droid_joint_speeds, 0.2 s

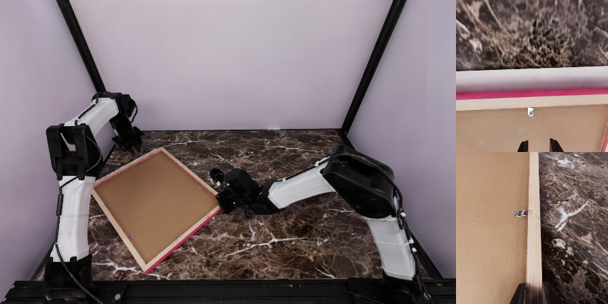R joints 62 124 70 15 10 8, 313 51 25, 56 56 -62, 71 -71 0, 14. L joints 0 141 136 -79 0 -46, 499 403 80, 9 0 -100, 73 -68 7, 16. Camera -177 16 671, 75 1 -66, 0 -100 -1

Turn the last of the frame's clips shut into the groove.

[0.00, 0.00, 0.00, 0.00, 0.00, 0.00, 1.00, 0.00, -0.01, -0.02, 0.01, -0.01, 0.20, 0.81]
